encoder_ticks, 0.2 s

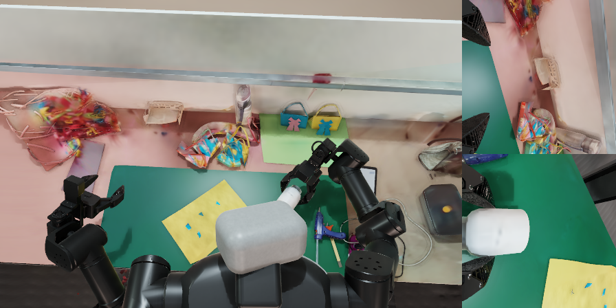R joints -39 -30 43 -58 13 -38 97, 361 -171 46, -43 37 -82, 65 76 0, 68. L joints 13 15 46 -132 -18 54 -80, 372 453 238, 76 -28 -59, -36 -93 -3, 92. Camera -7 38 1338, 39 1 -92, 0 -100 -2
1608,1711,2532,1386,2194,1616,3157,68,2196,2216,2572,545,1839,2657,1141,92

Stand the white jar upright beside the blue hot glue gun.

1633,1676,2522,1279,2210,1657,3152,30,2196,2216,2572,545,1839,2657,1141,92
